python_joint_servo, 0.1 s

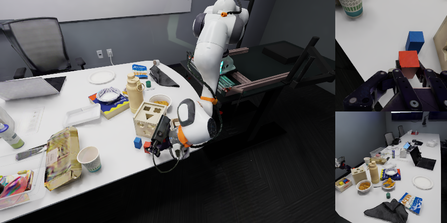R joints 49 71 -3 -66 -59 123 -56, 622 426 65, 60 -47 -65, -61 -79 1, 29. Camera 710 888 732, -27 -68 -68, -93 36 0
arm.servo_j([0.849, 1.235, -0.058, -1.148, -1.028, 2.148, -0.974])
arm.gripper.move(0.029)

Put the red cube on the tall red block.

arm.servo_j([0.847, 1.236, -0.058, -1.148, -1.024, 2.150, -0.975])
arm.gripper.move(0.000)
